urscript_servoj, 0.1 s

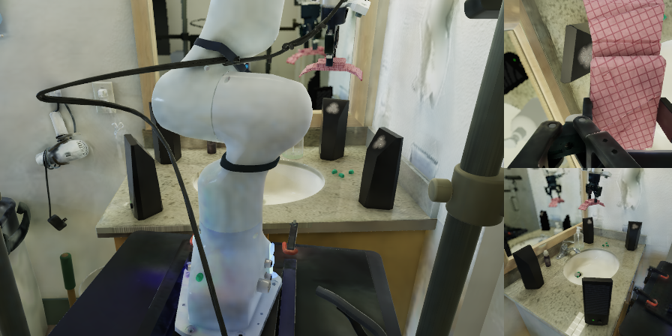R joints -15 25 1 -80 0 112 -97, 700 -182 350, 13 -3 -99, -98 16 -13, 60. Camera -564 -122 526, 90 14 -40, 15 -99 0
servoj([-0.2629, 0.4395, 0.0094, -1.3924, 0.0007, 1.9621, -1.6883])
rq_move(81)

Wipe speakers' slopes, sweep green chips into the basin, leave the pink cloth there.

servoj([-0.2679, 0.3708, 0.0010, -1.6709, -0.0024, 2.3066, -1.6399])
rq_move(196)
